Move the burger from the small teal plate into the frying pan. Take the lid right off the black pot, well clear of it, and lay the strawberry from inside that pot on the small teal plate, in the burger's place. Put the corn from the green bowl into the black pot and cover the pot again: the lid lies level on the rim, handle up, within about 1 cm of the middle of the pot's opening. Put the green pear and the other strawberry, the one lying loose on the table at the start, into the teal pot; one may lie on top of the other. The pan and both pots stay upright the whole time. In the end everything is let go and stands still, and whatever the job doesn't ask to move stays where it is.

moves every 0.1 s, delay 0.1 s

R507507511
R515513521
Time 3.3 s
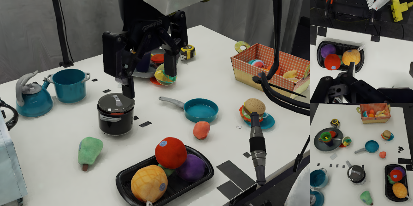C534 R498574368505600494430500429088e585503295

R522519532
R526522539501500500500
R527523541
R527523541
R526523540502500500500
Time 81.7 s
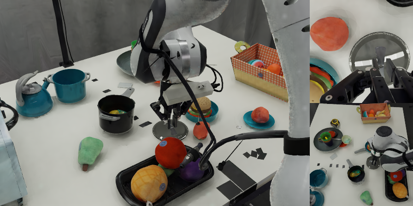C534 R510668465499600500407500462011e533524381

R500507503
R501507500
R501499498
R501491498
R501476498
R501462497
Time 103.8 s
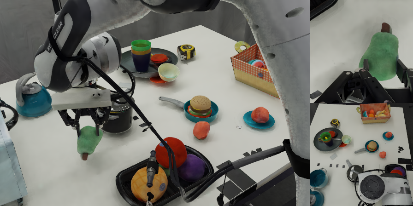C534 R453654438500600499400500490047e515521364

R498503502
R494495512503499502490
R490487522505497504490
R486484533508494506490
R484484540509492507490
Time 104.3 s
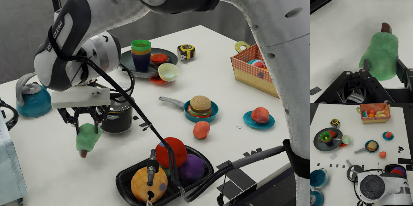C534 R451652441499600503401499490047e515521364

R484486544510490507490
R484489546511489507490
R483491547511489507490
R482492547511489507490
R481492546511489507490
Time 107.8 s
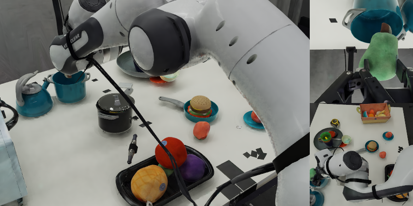C534 R425632514460572557418500443046e514557388

R500499505
R500500502
hold
R498500498
R498500498
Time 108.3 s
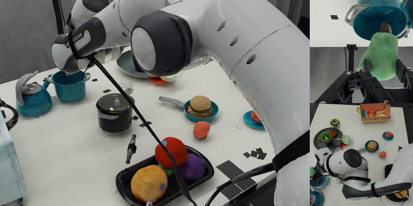C534 R425631516459571558419500442046e515558389

hold
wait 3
R496509503497500498490
R493519507495500496490
R493526508495500497490
R493529508498500498461
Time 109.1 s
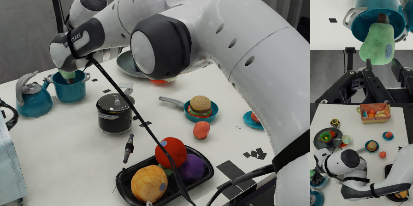C534 R424634516460573555419500442033e515561389

R495531506500500500472
R497532504500500500483
R500500500500500500493
R500500500
R500493500
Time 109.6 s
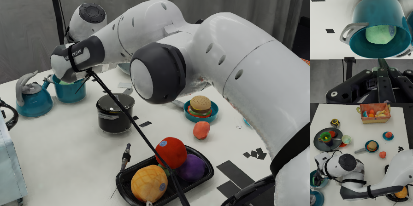C534 R423643517461574554419500442000e514572390

R501496499
R501497498
R502498498
R502498498
R509490488
R516483479
R527481471498500498540
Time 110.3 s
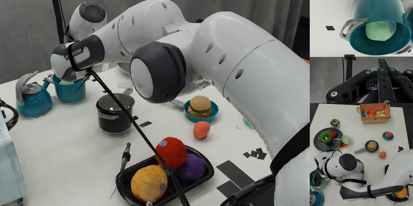C534 R423641517460573555419500442000e514570390

R536482463496500497540
R545488462493500495540
R552494462491499493540
R555499464490499493540
R554502466491499493531
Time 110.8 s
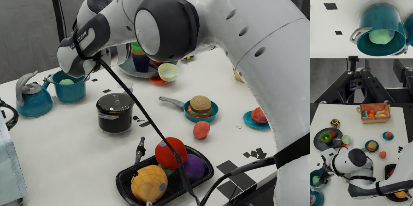C534 R433636509462576553419501441050e518550388

R553504467491499493518
R551505467491499493505
R550505468491499494500
R550504468490499494500
R551503469490499494500
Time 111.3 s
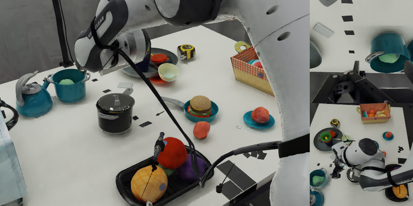C534 R450638501468583546420502440075e525536386

R551502469491499493500
R551501469491499494500
R550501469491499494500
R549501469491499494500
R549501470491500494500
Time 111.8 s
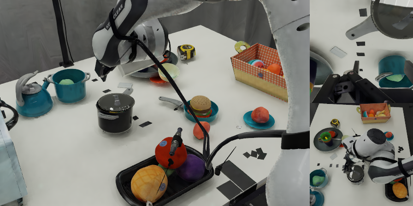C534 R466640494474589537421502439075e533527384

R549501470491500494500
R549500470491500494500
R548500470492499495500
R548500470492499495500
R548500470492500495500
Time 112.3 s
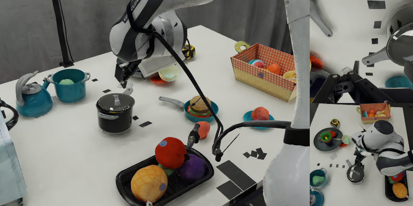C534 R483642486480594528422502438075e539520381

R548500470491500495500
R547499471491500495500
R547498471491500495500
R547498472492500495500
R547498472492500495500
